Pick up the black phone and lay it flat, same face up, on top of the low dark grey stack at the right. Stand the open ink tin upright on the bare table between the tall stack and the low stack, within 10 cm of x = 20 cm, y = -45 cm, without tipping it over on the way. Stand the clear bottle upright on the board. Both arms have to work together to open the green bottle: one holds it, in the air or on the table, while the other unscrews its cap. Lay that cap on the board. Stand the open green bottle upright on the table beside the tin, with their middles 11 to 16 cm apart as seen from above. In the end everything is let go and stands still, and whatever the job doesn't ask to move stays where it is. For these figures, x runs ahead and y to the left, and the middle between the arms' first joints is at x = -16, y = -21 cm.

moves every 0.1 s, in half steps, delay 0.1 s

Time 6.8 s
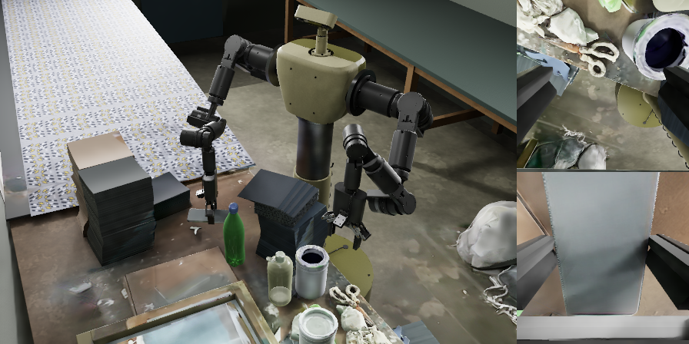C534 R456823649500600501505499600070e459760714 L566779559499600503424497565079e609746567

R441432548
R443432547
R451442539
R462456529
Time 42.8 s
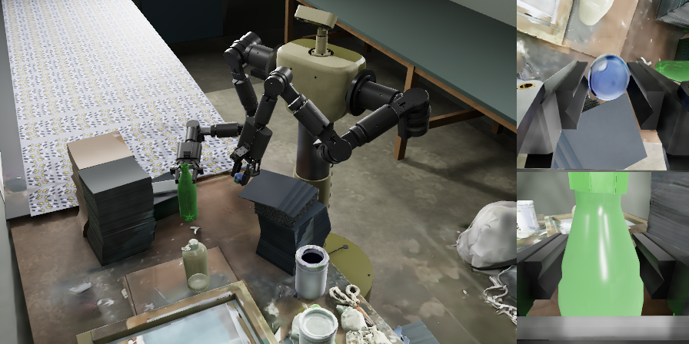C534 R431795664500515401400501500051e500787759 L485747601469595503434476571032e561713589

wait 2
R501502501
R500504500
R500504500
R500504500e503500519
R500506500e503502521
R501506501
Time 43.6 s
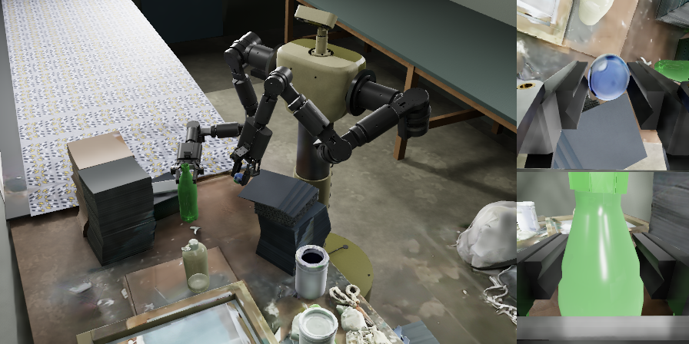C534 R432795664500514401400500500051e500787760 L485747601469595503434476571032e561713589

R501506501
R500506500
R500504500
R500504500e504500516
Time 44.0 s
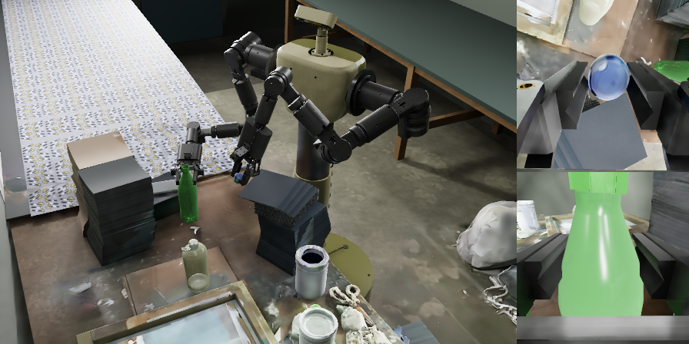C534 R432796664500514401400501500051e500787761 L485747601469595503434476571032e561713589

R500506500e503500519
R499506501
R500506500
R500506500
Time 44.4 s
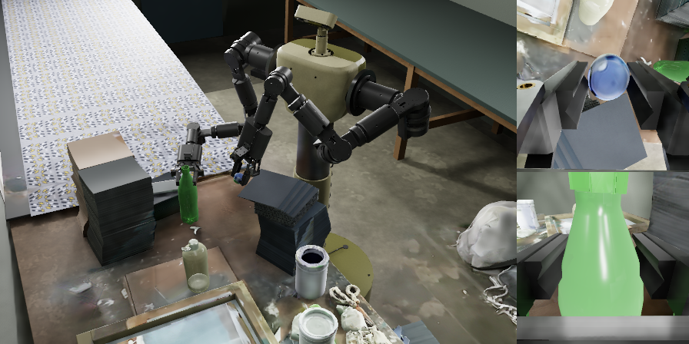C534 R432797664500514401400501500051e500787763 L485747601469595503434476571032e561713589

R500506500
R500500500
R500500500
hold
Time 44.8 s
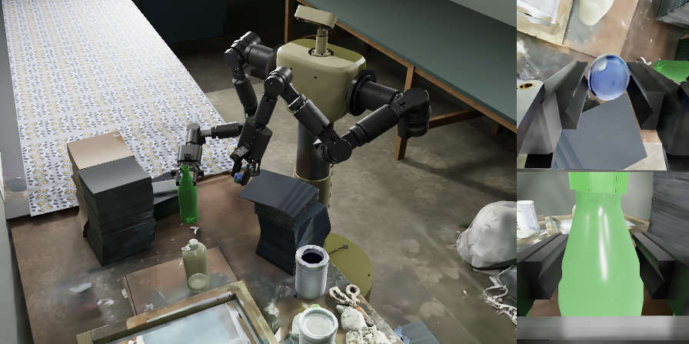C534 R432797664500513401400501500051e500787763 L485747601469595503434476571032e561713589

hold
R500502500500500500528
R500502500500500500528
R500500500500500500525
R500500500500500500510
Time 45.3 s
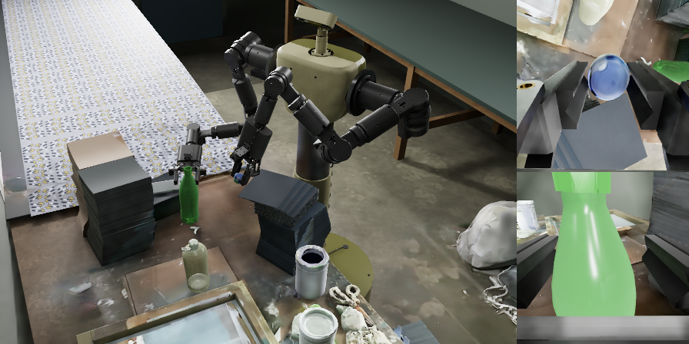C534 R432797664500514401400501500072e500787763 L485747601469595503434476571032e561713589

hold
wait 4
R501482518500498500500
R501464534500494500500
R500444554500490500500
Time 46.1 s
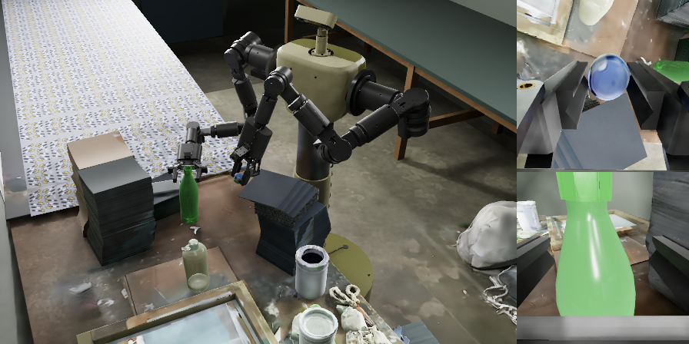C534 R432795666502514401400501499077e498788765 L485747601469595503434476571032e561713589

R501432567500488500500
R501428569500488503500
R501426569500488503500
R502440558500490503500
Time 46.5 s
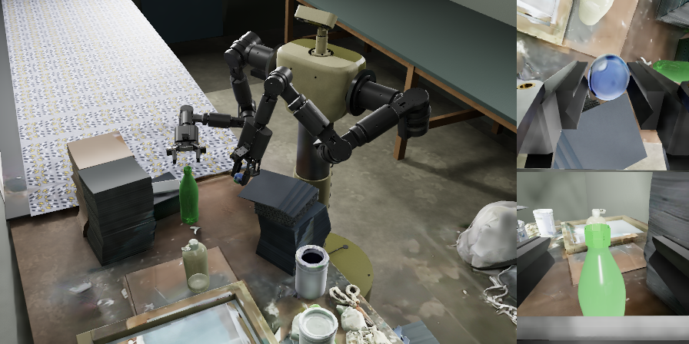C534 R432780680510513401400501490077e490789774 L485747601469595503434476571032e561713589

R502456544500492503500
R502476523
R498494504
hold
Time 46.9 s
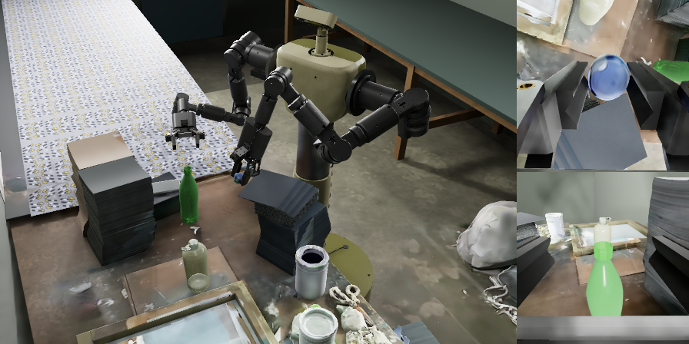C534 R431772688514513402401500486077e483788780 L485747601469595503434476571032e561713589

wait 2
L493510498e500506500
L476542492499502501490e501524501
L457584482500504503490e504548504
L445626472497506503490e507568507
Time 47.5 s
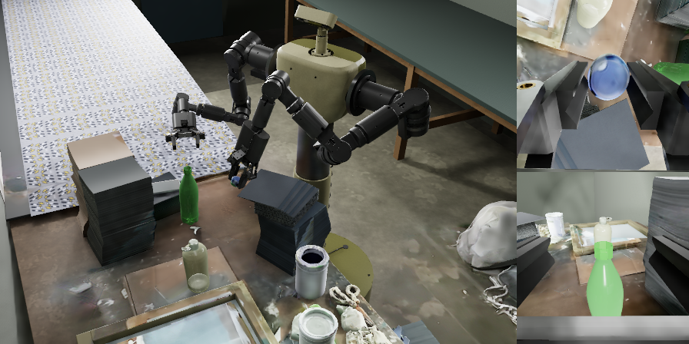C534 R431772688514513402401500486077e483788780 L481752600468595503436476573032e561716590

L442658466493510504490e511580512
L448684464487516504490e516590518
L461704463483520502490e520594525
L479704471479524500490e524592529
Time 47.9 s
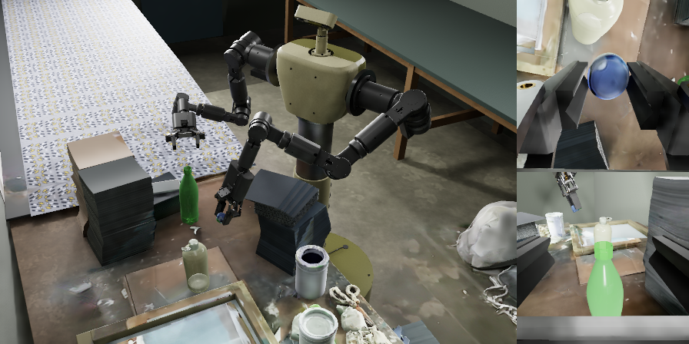C534 R431772688514513402401500486077e483788780 L469787592466594499445480581032e563733593

L497698481477526499490e528586531
L509680495479528498490e528576531
L515652505480528499490e527564530
L518616511486524499490e524550524
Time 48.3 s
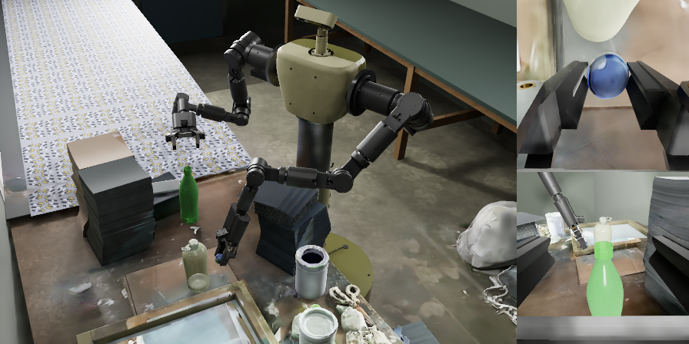C534 R431772688514513402401500486077e483788780 L468827589465593491463495593032e568749599

L512568508493516498490e513528515
L507526505e504508507
hold
hold
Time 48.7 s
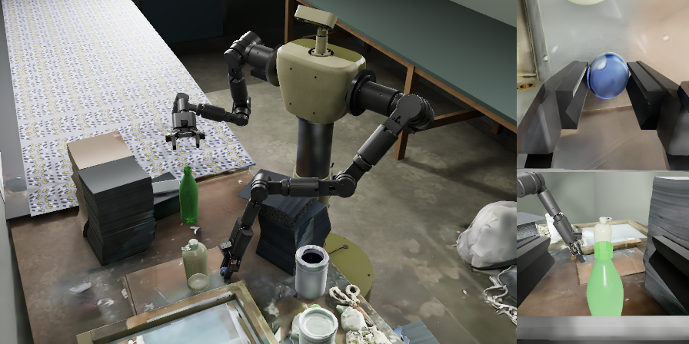C534 R431772688514513402401500486077e483788780 L471841590465593490471500596032e571755602

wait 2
L500500500499500501518
L500500500499500501518
L500500500500500500516
L500500500500500500507
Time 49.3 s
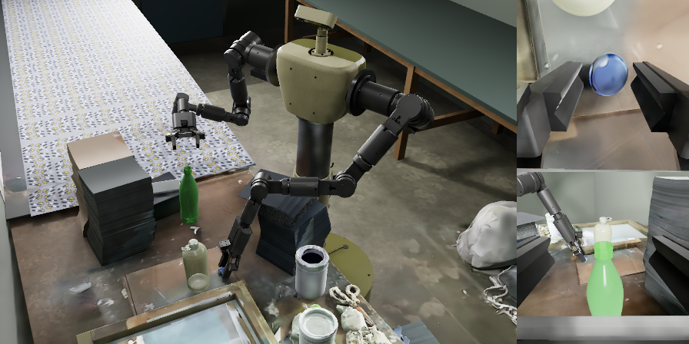C534 R431772688514513402401500486077e483788780 L470839590464593489472500596044e571755602

hold
hold
hold
L500476500
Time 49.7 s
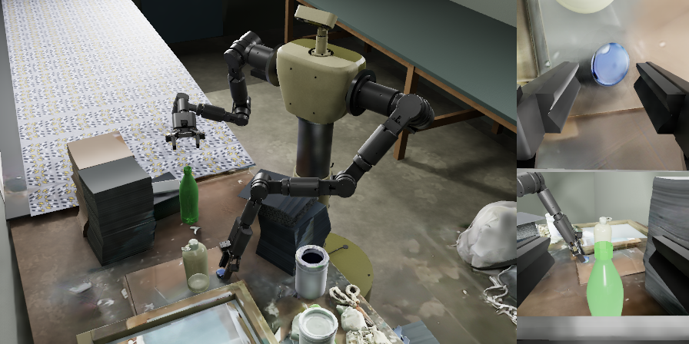C534 R431772688514513402401500486077e483788780 L470840590464593489472500596046e571755602

L501450499
L513428491500506500500
L523414484500512500500
L538416471500520500500
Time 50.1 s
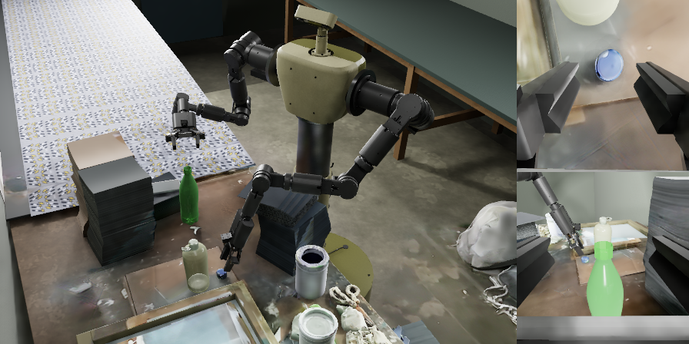C534 R431772688514513402401500486077e483788780 L472828589464593491475500597046e573754598

L547422465500526500500
L551424464500526500500
L556424460500528500500
L556426460500528500500
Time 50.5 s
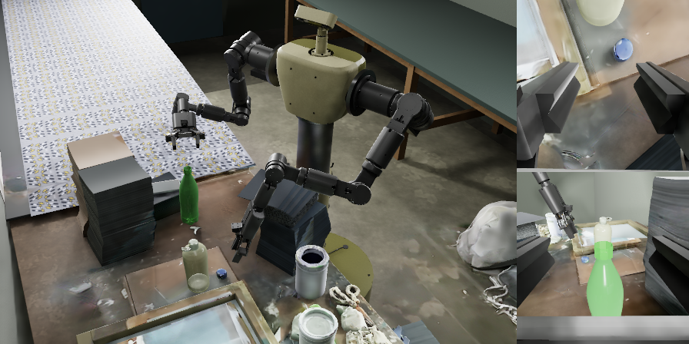C534 R431772688514513402401500486077e483788780 L482812583463593498495500600046e581751586

L554426461500528500500
L553426463500528500500
L554424461500526500500
L544442471500520500500
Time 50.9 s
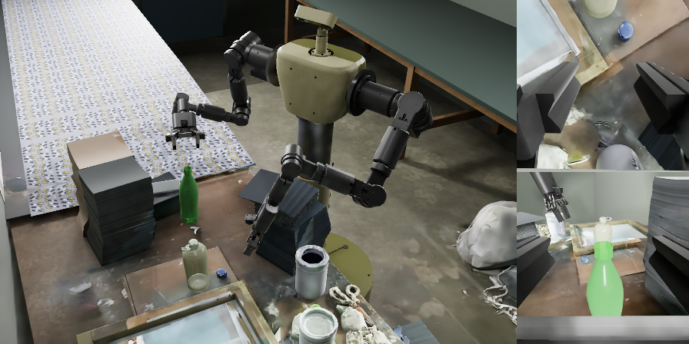C534 R431772688514513402401500486077e483788780 L493796575463593506517500599046e589744575

L534456477500516500500
L518476487500508500500
L503492494
hold
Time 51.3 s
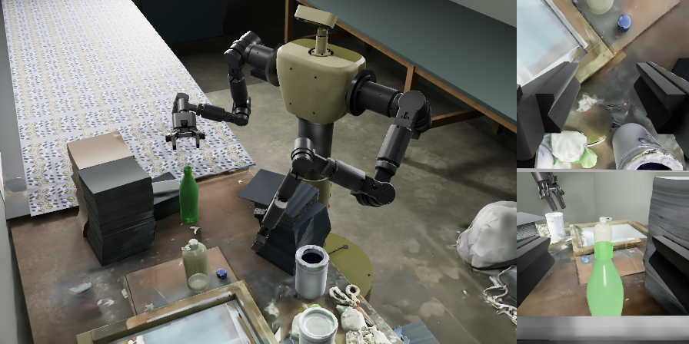C534 R431772688514513402401500486077e483788780 L499787570464593509526501597046e593739569

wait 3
L507504499503502500500e506502497
L523516498506510500500e522510494
L543528499507516502500e543520491
L561534499510522505500e563528486
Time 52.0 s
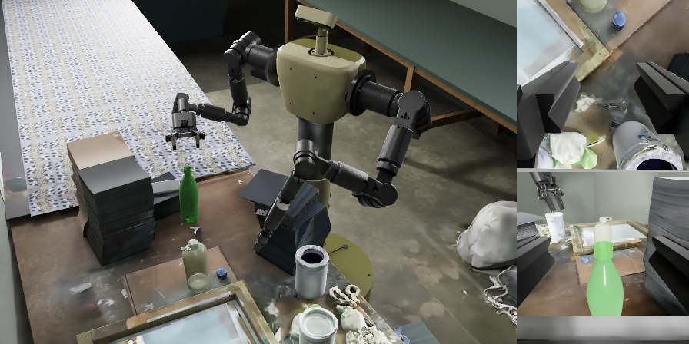C534 R431772688514513402401500486077e483788780 L502789570464592514532498595046e596740569

L575538499511526506500e579530485
L582534498511526509500e587528488
L587528497508528512500e592524492
L584522497505526514500e592518494
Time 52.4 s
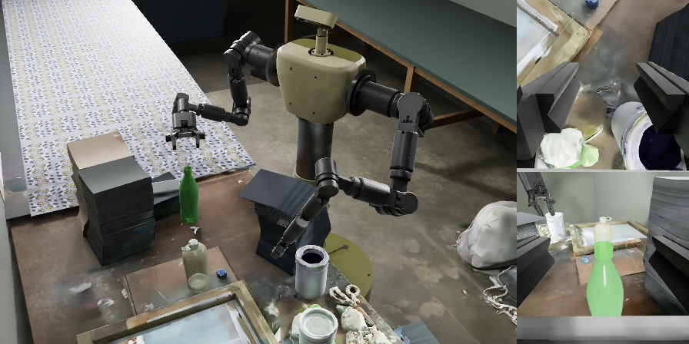C534 R431772688514513402401500486077e483788780 L518797570463589528551495586046e612745566

L574514501505524514500e582512498
L565508500504520513500e571506500
L547502501501514510500e552502501
L530502500500508506500e531500501
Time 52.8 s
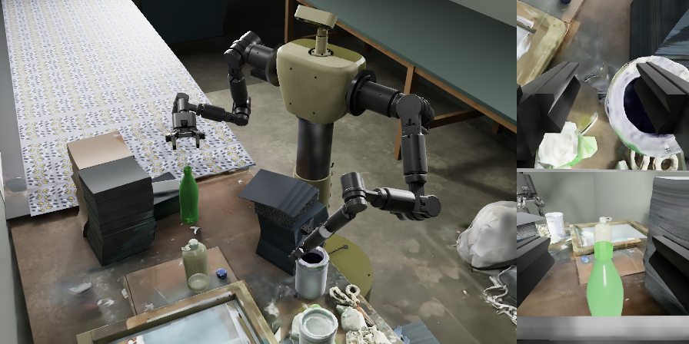C534 R431772688514513402401500486077e483788780 L533799570459584537565499576046e628748565

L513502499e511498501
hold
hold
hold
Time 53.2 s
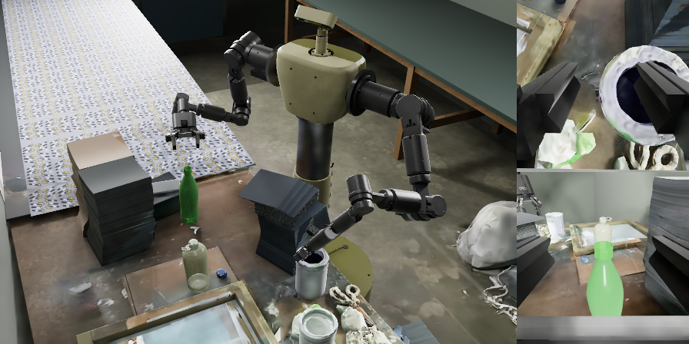C534 R431772688514513402401500486077e483788780 L535799570459583537567500574046e632748566

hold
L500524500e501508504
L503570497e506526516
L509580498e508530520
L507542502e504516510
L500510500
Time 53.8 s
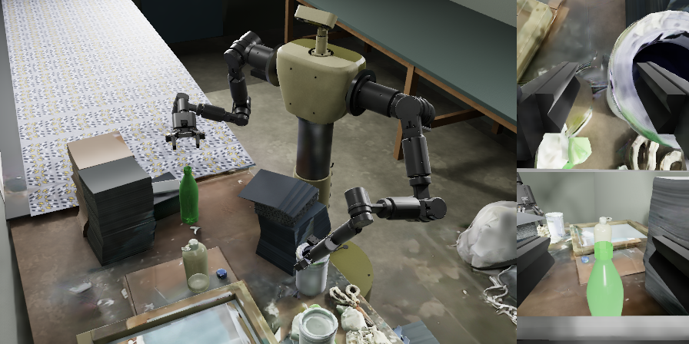C534 R431772688514513402401500486077e483788780 L537811570459583538567499574047e633752568

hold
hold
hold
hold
